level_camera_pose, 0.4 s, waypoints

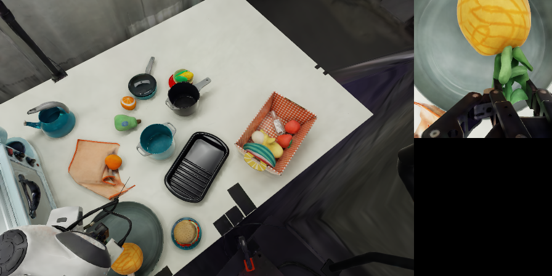R -302 757 -20, 1 100 -1, -61 0 -79, 30. Camera 858, 1 92 38, 100 -1 0
R425689245501600499439500421030

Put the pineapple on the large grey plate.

R423692246500600500438500422063
